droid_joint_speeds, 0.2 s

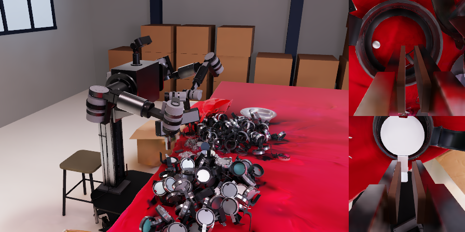R joints -13 88 7 -111 78 110 135, 279 -191 83, 9 -15 -99, -48 -87 9, 9. L joints -22 97 31 -105 77 -67 -42, 302 173 40, 8 23 -97, 86 48 18, 6. Camera 856 -1677 856, -32 88 -34, 94 34 0

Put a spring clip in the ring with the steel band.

[0.00, 0.00, 0.00, 0.00, 0.00, 0.00, 0.00, 0.88, 0.20, -0.02, -0.02, 0.04, 0.19, -0.08, -0.07, 0.97]
